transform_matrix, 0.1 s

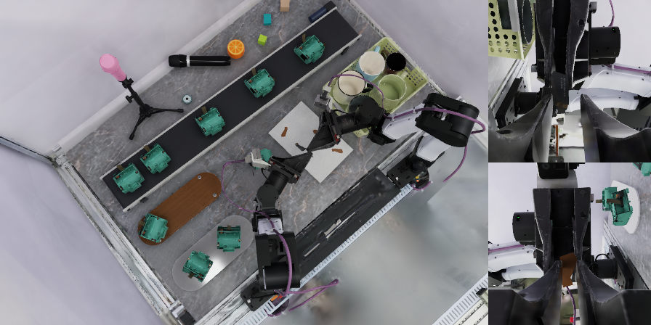R 246 -33 165, 39 92 -3, -4 -1 -100, 13. L 231 -3 171, 35 -94 -2, 2 -1 100, 22. Camera 138 300 1402, 15 -12 -98, -62 -78 0
right matrix: 0.919 -0.041 0.392 0.246 -0.392 -0.011 0.920 -0.033 -0.033 -0.999 -0.026 0.165; gripper: 0.013
left matrix: 0.936 0.020 0.353 0.231 0.353 -0.013 -0.936 -0.003 -0.014 1.000 -0.019 0.171; gripper: 0.022

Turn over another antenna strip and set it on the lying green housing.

right matrix: 0.919 -0.041 0.391 0.246 -0.392 -0.011 0.920 -0.033 -0.033 -0.999 -0.026 0.165; gripper: 0.011
left matrix: 0.936 0.014 0.353 0.230 0.353 -0.008 -0.936 -0.002 -0.010 1.000 -0.012 0.171; gripper: 0.017
